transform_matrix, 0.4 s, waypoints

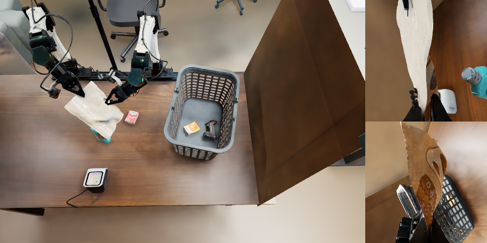R 361 -25 357, 56 64 -53, -52 -22 -82, 2. L 380 78 315, 43 -84 -31, -62 -3 -78, 9. Camera 919 392 1192, -45 1 -89, 0 100 1
right matrix: 0.647 -0.522 0.555 0.361 -0.732 -0.225 0.643 -0.025 -0.211 -0.823 -0.528 0.357; gripper: 0.002
left matrix: -0.650 -0.624 0.433 0.380 -0.534 -0.031 -0.845 0.078 0.541 -0.780 -0.314 0.315; gripper: 0.009

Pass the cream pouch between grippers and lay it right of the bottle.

right matrix: 0.648 -0.532 0.545 0.360 -0.729 -0.226 0.646 -0.023 -0.221 -0.816 -0.535 0.353; gripper: 0.000
left matrix: -0.657 -0.627 0.419 0.376 -0.515 -0.032 -0.856 0.075 0.550 -0.779 -0.302 0.319; gripper: 0.020
